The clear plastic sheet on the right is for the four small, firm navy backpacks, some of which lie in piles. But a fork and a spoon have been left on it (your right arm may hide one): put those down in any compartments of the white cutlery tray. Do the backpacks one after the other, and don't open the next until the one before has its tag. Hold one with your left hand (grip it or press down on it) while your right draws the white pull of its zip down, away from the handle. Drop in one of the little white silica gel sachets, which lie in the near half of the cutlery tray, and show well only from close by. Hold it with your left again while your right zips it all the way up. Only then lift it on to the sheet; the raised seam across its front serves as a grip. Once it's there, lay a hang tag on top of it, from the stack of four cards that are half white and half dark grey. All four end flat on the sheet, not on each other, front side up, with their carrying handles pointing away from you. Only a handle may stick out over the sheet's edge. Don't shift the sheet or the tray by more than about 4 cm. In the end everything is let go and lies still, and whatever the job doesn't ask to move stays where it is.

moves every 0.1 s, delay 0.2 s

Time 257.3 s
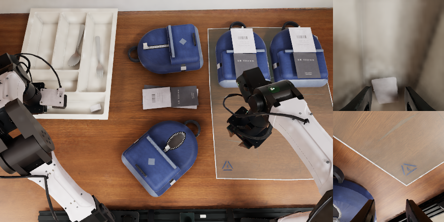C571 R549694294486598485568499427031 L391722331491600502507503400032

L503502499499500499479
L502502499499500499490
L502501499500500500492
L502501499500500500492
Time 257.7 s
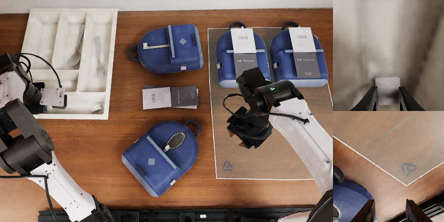C571 R549694294486598485568499427031 L391722331491600502507503400021

L502501498499500499492
L502501498
hold
L500492499
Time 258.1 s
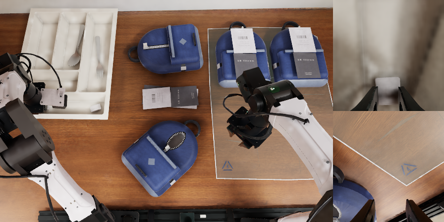C571 R549694294486598485568499427031 L391722331491600502507503400020

L500483499
L499462500
L495440506503500502490
L505429509507497504490
L518426508509494505490
L529434506510492505490
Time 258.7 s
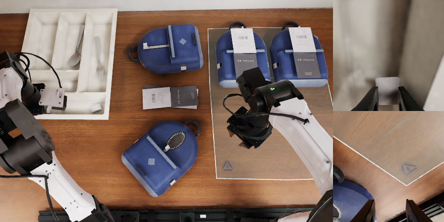C571 R549694294486598485568499427031 L394717327496600493507494400019

L532446505510490505490
L533459497507489503490
L536473491504488501490
L537479491504488502490
